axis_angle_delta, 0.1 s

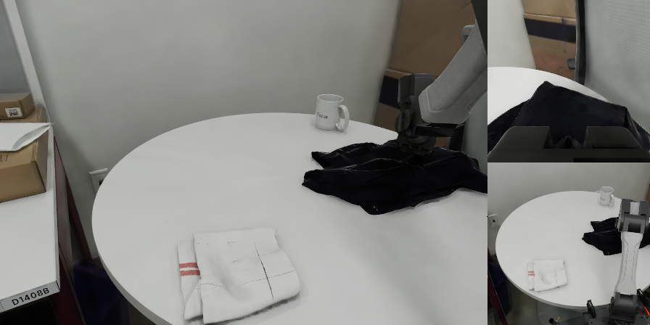R 551 -252 59, 57 -71 -41, -78 -63 2, 8. Camera -54 298 406, 86 -17 -47, -20 -98 0

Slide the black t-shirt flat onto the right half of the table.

position: 0.0 -0.1 0.2; rotation: 0.41 -0.66 0.63 0.3; gripper: 0.0
